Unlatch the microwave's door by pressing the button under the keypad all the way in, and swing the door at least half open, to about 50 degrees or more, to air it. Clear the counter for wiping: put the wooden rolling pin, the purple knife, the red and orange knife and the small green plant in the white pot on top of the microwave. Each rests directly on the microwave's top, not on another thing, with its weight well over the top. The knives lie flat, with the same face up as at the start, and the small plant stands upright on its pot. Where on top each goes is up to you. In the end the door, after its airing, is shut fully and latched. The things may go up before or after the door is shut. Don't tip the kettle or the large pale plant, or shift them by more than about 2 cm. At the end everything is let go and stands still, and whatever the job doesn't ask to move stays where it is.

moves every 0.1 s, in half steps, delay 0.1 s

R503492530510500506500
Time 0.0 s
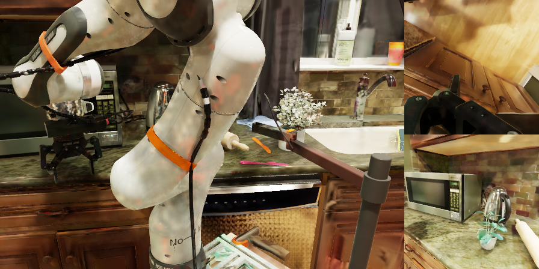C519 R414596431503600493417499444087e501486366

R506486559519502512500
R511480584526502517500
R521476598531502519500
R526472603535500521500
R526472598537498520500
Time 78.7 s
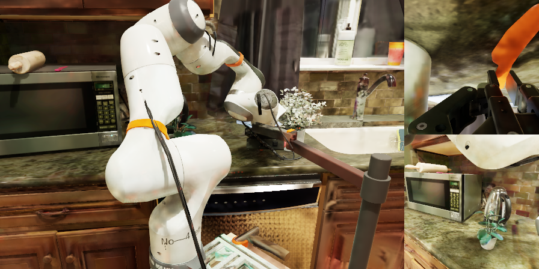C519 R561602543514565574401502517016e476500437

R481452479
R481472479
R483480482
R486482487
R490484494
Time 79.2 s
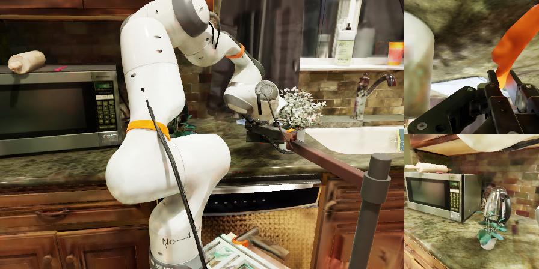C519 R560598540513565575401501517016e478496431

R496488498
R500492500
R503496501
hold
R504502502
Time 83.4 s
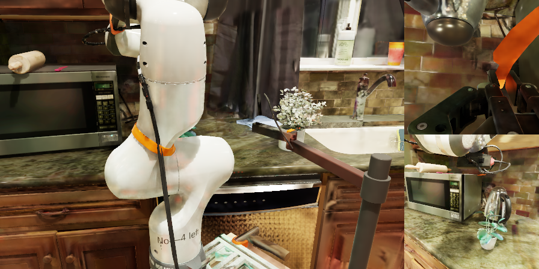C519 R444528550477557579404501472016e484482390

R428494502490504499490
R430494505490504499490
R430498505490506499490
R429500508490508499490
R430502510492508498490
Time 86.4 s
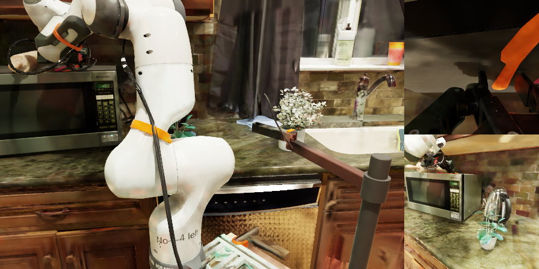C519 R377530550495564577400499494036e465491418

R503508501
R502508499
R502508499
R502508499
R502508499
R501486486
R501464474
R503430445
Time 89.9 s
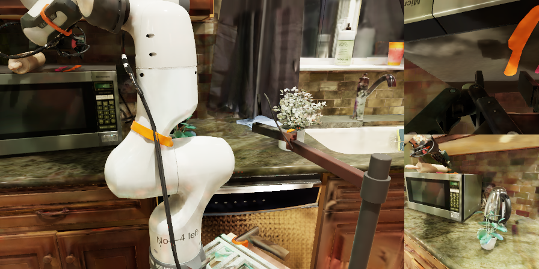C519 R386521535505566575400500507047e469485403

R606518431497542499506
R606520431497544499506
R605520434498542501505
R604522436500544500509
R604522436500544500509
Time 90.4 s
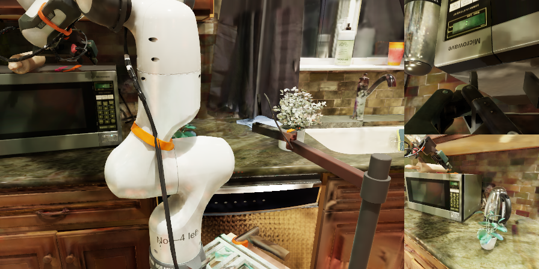C519 R399526526520568570404500527053e472483395

R602520437500544500509
R601522443503546501510
R600524445504548500509
R599534455508550498520
R597540464510552497513
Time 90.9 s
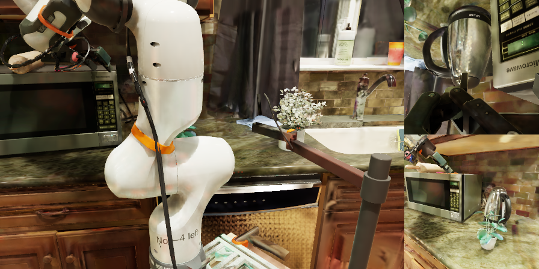C519 R415532517537569562413501550073e474482388

R587550476510546494512
R578554488512540493500
R570556497511534491500
R565560502511530491500
R563564506511528491500
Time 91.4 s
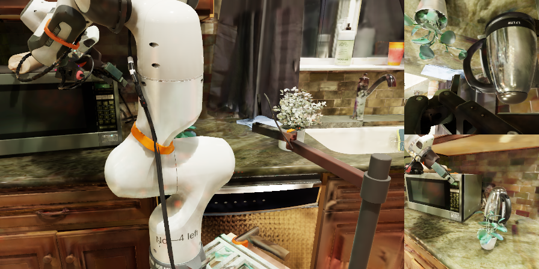C519 R430546513552568552429501570086e473483389

R560562508511528491500
R560562508511528491500
R558562509510526490500
R556560510512526489500
R557562511512526489500
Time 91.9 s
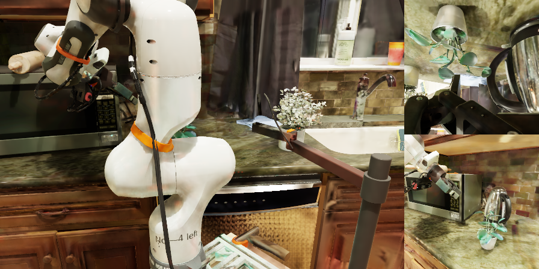C519 R439560513560566545439502579086e473483394

R557562511510526490500
R556562514510524490500
R557562516510524490500
R557562516510524490500
R555562515510524490500
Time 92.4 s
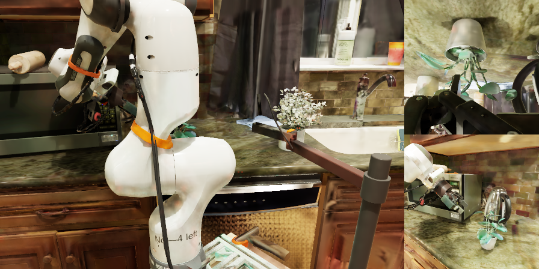C519 R449575513568564537451502587086e471484402

R552556514510522490500
R546548516510520490500
R539538517510518490500
R528518516510512490500
R523510517510510490500
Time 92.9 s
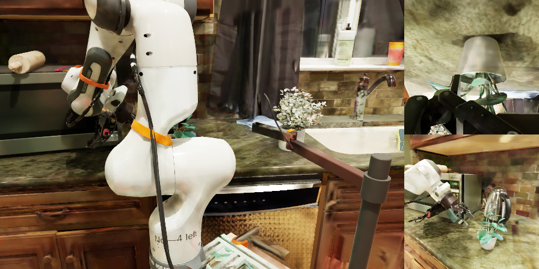C519 R457589513573563528461503592086e471487410

R519504517510510490500
R519502517510508490500
R517500518510508490500
R517500518508508491500
R515498519508508491500
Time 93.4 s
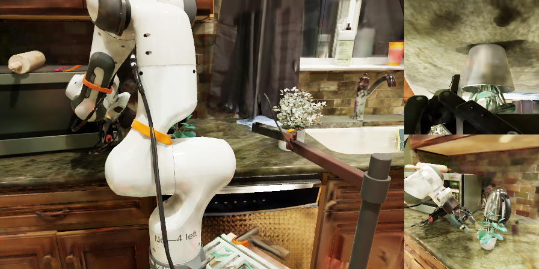C519 R461593513575561525466503594086e470488414

R516498521509506492500
R515498522509506492500
R510492522509504492500
R507490521509504492500
R503486521509502492500
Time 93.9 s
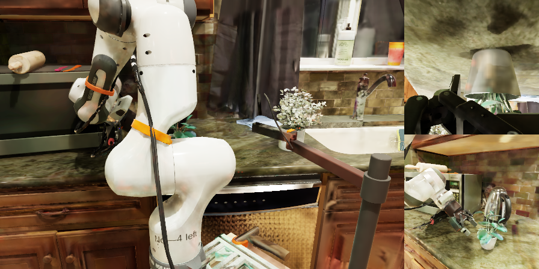C519 R462596513575561523468503595086e470489416

R503484521509502492500
R504482523509502492500
R503482521509502492500
R503486517507502492500
R500492512504502495500
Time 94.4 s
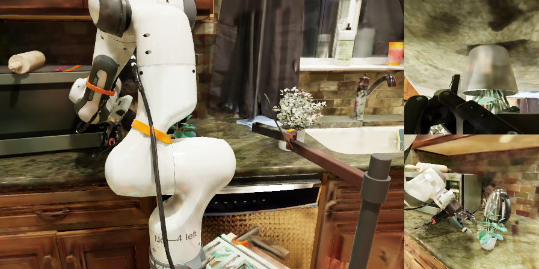C519 R463594514577559525469501595086e470489416

R498496504
hold
hold
hold
hold
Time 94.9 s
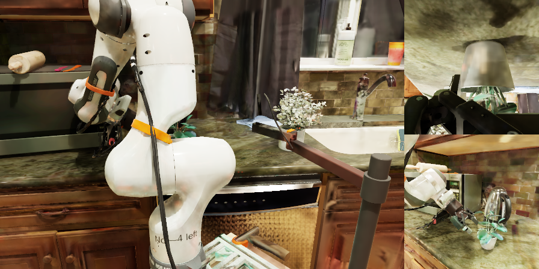C519 R463594515578558525470500595086e470490418

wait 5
R512518498
R523536496
R532554496
R535568496
R522558499
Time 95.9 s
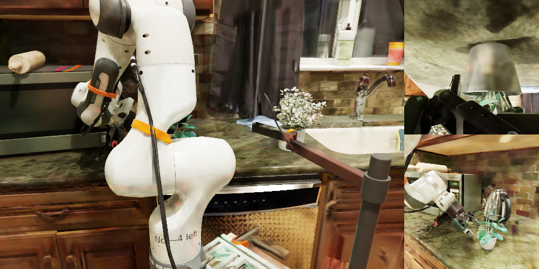C519 R466597515579556524471501596086e470490419

R512540500
R502524503
R498516504500496504500
R511514507500496504500
R523516512
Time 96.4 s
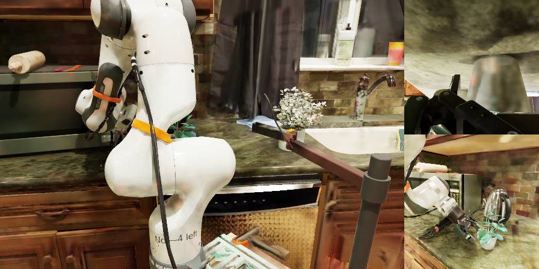C519 R469601514579556524470501596086e470491421

R537514513
R545512514
R544512512
R538508511
R535506510
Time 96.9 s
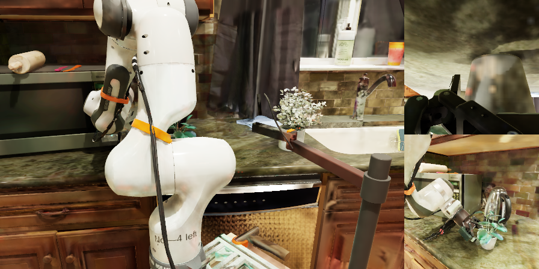C519 R475603517579556524471500596086e471491421

R534506508
R524504505
R514502501
R506500499
R503500498498496504500
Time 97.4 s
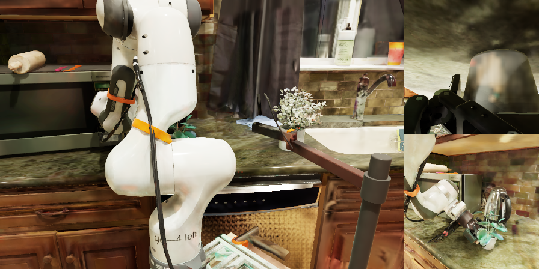C519 R479604519579556524471500596086e472491422

R503500498498496504460
R505498497498496501460
R505496497498496501460
R502496499498498501460
R501498497500498500460
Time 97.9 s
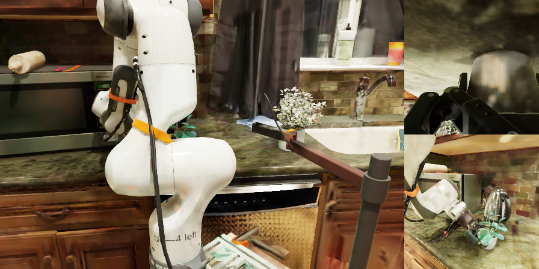C519 R480604519578557525470500595073e473490421

R499498498500500500460
hold
hold
hold
hold
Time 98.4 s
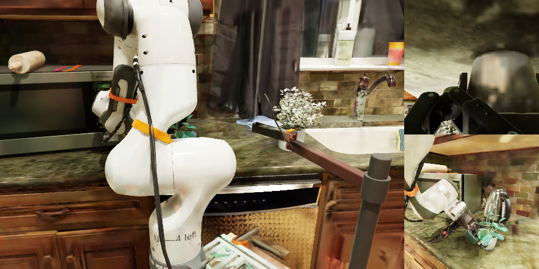C519 R480604518578558525469500595073e473490419

R498482501
R498466501
R487438498
R479418491
R479432487
R485454486
R492480486497506499490
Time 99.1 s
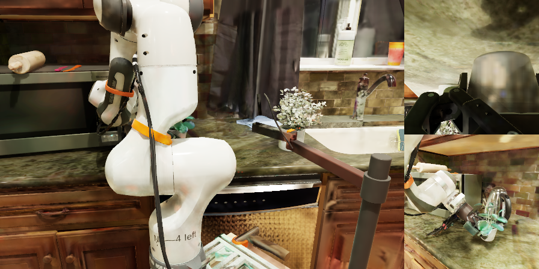C519 R477593519577557529466498594073e474488414

R498496488495506498490
R499504487495506498490
R497502490495506498490
R495502496
R494502501
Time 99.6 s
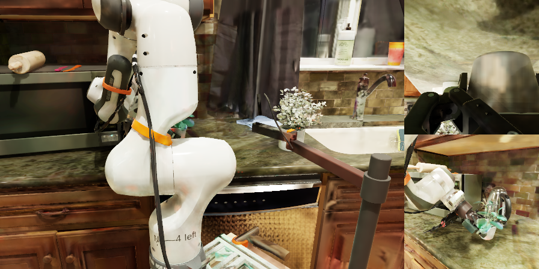C519 R477592517578557525469500595073e473487413

R497502506
R499502507
R501504506
R500502504
hold
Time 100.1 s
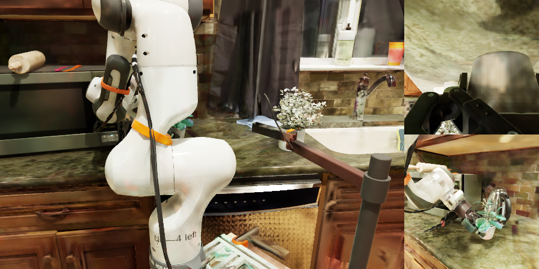C519 R477592517578558525469501595073e473487414

hold
hold
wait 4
R481456495503484501490
R460412490501470502490
R442372487503456501490
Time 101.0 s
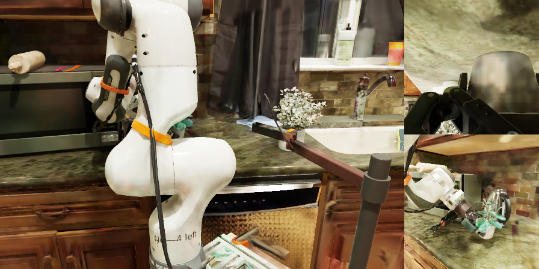C519 R475590518577557527466502594073e473486410

R432350481504448502490
R431346472504446502490
R435350470502444503490
R436358472502444503490
R436362476502442503490
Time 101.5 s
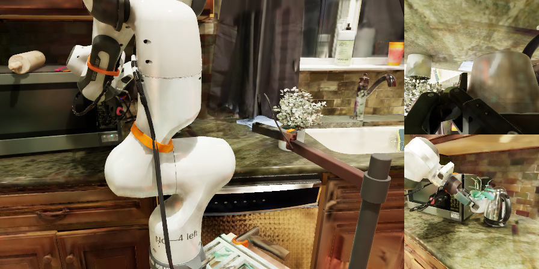C519 R462563518566558547441501581073e476483392

R435366482501442502490
R431370488501442502490
R425376501501442502490
R418382514501440502490
R414392531499442503490
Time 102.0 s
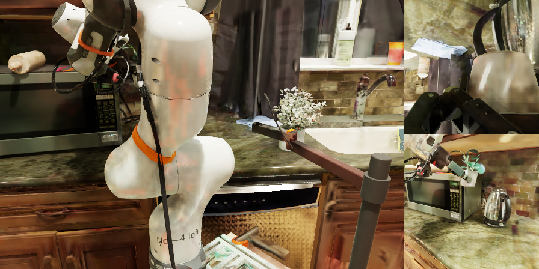C519 R446535517543559568415501553073e482483374

R410400544499444503490
R409432554501448502490
R408460561503452501490
R407488567503456501490
R404502570500458500490
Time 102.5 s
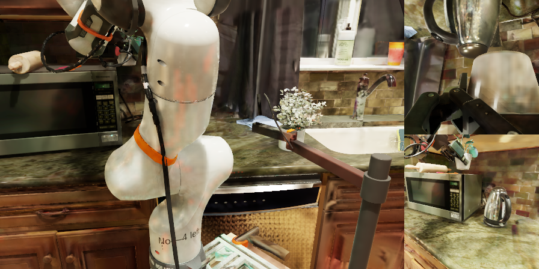C519 R433521523522559578404500527073e485483374

R405506572501458502490
R404504573501458502490
R404502573503460501490
R404500570504460502490
R403500571504460502490
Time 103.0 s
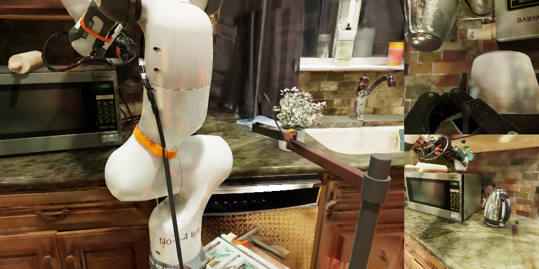C519 R416522535501559580400501500073e482482386

R403500571504460502490
R404500570504460502490
R410510576504464502490
R417520581505468502490
R438518565506478503490
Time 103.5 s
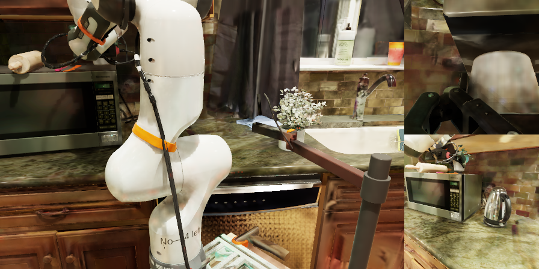C519 R401524545483560578402501478073e477483397

R458518547506486503490
R473514529505492504490
R482510517505494504490
R485508511505494504490
R489508509504496502490
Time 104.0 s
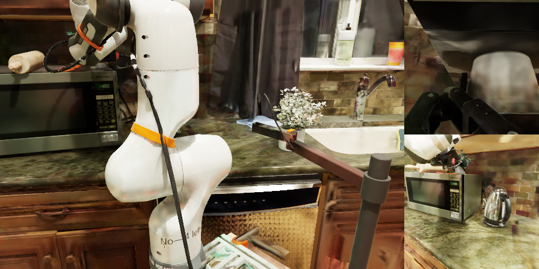C519 R397527551480559578403501474073e474484404

R490508506504496502490
R490508506504496502515
R490508506504496502515
R490508506504496502515
R490508506504496502509
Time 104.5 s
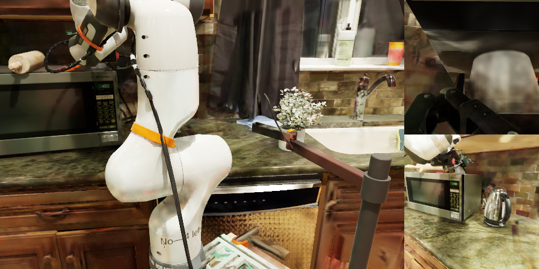C519 R397527551479559578403500474082e474484404

R494508506
R498506504
hold
hold
hold
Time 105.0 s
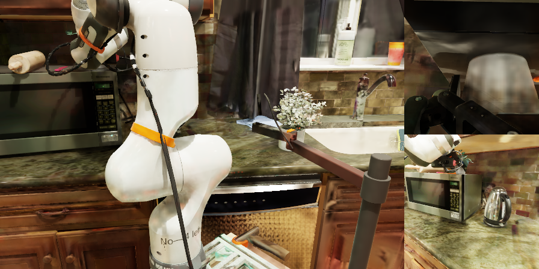C519 R396528552477558579404500472087e474485406

hold
hold
R509498479
R514496460
R521490431
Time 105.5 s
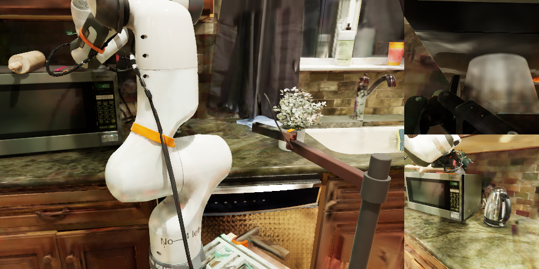C519 R396528551477557579404500472087e474484404

R530484407
R527484414
R528470408
R531458404
R535434391
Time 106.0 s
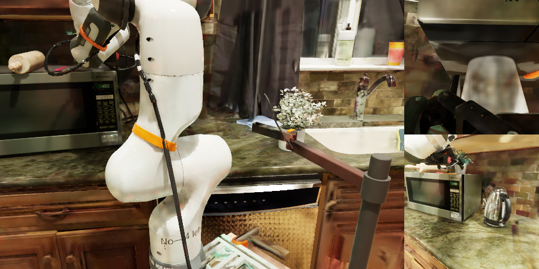C519 R398524541476556579404500471087e479483395

R539416379495504498500
R545406364494502497500
R547406356493500495500
R540442388493500495500
R528478424493498495500
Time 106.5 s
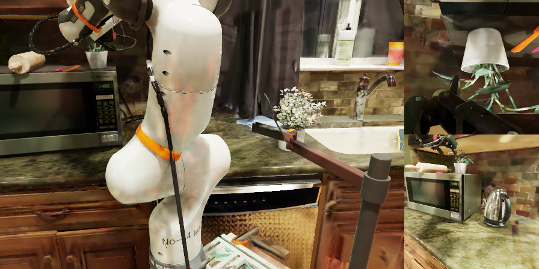C519 R404504521477554581404499473087e488482379

R517508458491498496500
R508522477491498496500
R505522484491498496500
R503516485493498495500
R503508485494498497500
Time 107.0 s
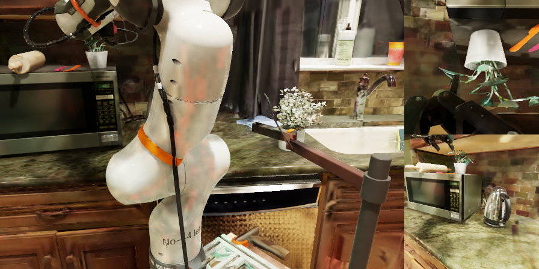C519 R406504518477556580404499473087e491483374

R502502487
R501498490
R502498495
hold
hold
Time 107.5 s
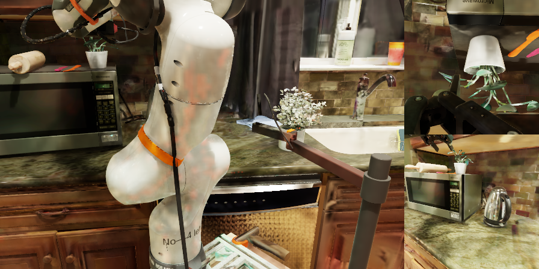C519 R406505516477558578404500472087e492483373

hold
hold
hold
hold
hold
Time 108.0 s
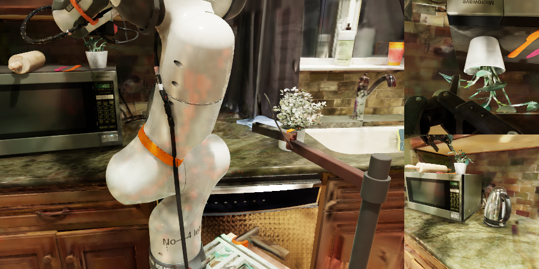C519 R406505516477558578404500472087e492483373

hold
hold
hold
hold
hold
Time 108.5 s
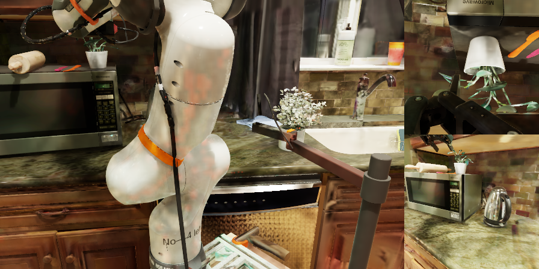C519 R406505516477558578404500472087e492483373

hold
hold
hold
hold
hold
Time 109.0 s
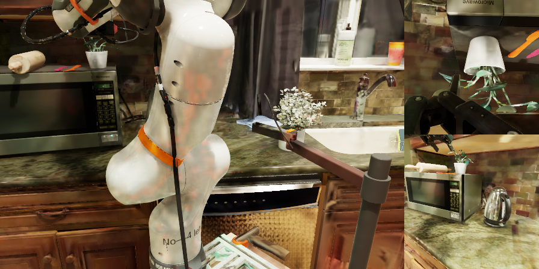C519 R406505516477558578404500472087e492483373

done
